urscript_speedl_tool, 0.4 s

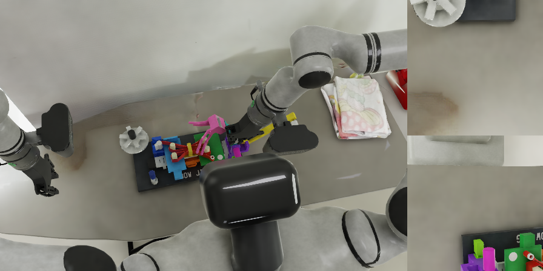R 75 723 380, -27 96 8, -94 -25 -22, 13. L -340 738 278, 0 100 0, 22 0 -98, 32. Camera 870, 0 88 48, 100 0 0

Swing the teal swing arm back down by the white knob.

speedl(in_tool([-0.002, -0.047, -0.007, -0.16, -0.01, 0.03]), a=5) # right
rq_move(255) # right
speedl(in_tool([0.000, 0.000, 0.000, 0.00, 0.00, 0.00]), a=5) # left
rq_move(124) # left
